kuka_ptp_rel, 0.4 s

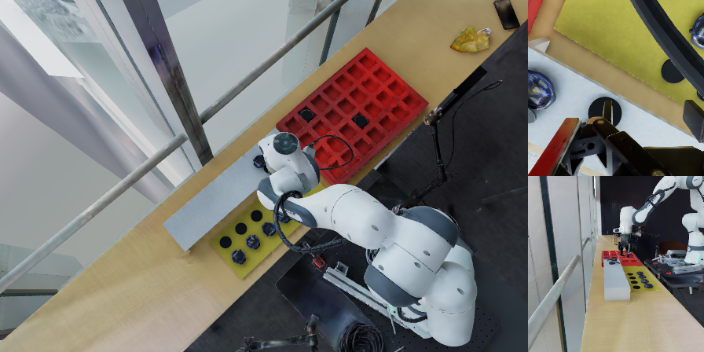R joints 39 25 -33 -120 24 142 -42, 588 72 134, 2 3 -100, -53 85 1, 70. Camera 341 362 1466, 20 -19 -96, -67 -74 1

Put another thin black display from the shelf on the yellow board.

PTP_REL {A1 -1.39, A2 3.96, A3 -0.65, A4 5.15, A5 2.13, A6 -2.68, A7 6.06}
GRIP(69.6)
